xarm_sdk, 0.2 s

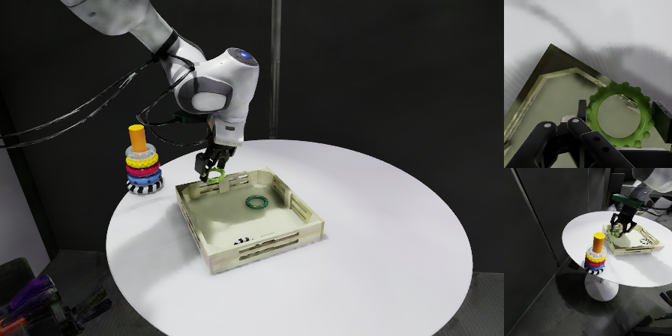R 644 168 84, -3 36 -93, 98 19 4, 66. Camera 183 -484 522, 60 64 -47, 73 -68 0
arm.set_servo_cartesian([643.9, 167.6, 84.1, 177.4, -21.2, 101.7])
arm.set_gripper_position(637)

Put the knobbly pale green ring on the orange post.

arm.set_servo_cartesian([604.2, 209.2, 146.2, 180.3, -20.8, 100.7])
arm.set_gripper_position(450)
